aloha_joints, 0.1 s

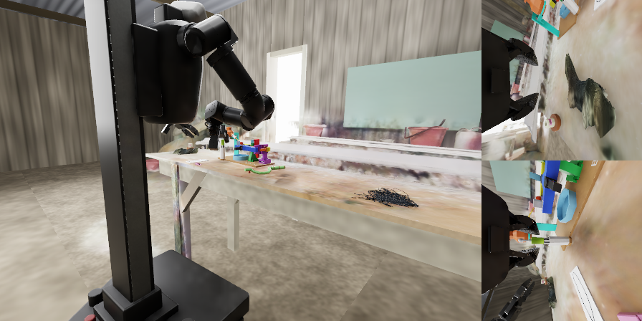R joints -37 -21 71 -108 120 -29 49, 454 139 110, 73 47 -49, -54 84 1, 35. L joints 80 98 52 -86 -84 -9 14, 530 458 117, 68 -32 -66, 24 95 -20, 75. Camera -577 -840 258, 76 62 -18, 63 -77 0
[1.403, 1.714, 0.902, -1.507, -1.473, -0.166, 0.250, 0.81, -0.647, -0.358, 1.240, -1.882, 2.097, -0.503, 0.864, 0.38]

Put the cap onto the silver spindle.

[1.403, 1.708, 0.884, -1.501, -1.469, -0.151, 0.250, 0.81, -0.647, -0.358, 1.240, -1.882, 2.097, -0.503, 0.864, 0.38]
